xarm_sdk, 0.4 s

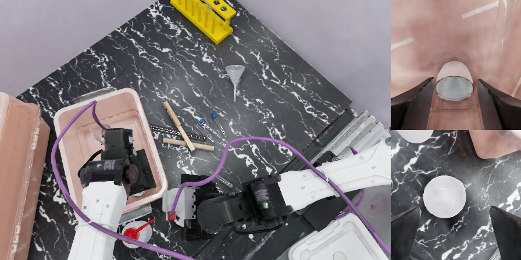R 174 0 73, 49 54 -69, 75 -66 3, 89. L 308 72 39, 15 -5 -99, -36 -93 -1, 57. Camera 152 6 776, 23 -20 -95, -66 -76 1
right.set_servo_cartesian([174.2, 0.0, 72.9, 177.8, -46.5, 50.6])
right.set_gripper_position(829)
left.set_servo_cartesian([307.5, 72.2, 38.8, -179.7, -9.4, -20.9])
left.set_gripper_position(528)

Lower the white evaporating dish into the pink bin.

right.set_servo_cartesian([174.6, 19.7, 74.9, 179.6, -48.9, 50.6])
right.set_gripper_position(827)
left.set_servo_cartesian([307.6, 72.2, 38.8, -179.7, -9.5, -20.9])
left.set_gripper_position(533)
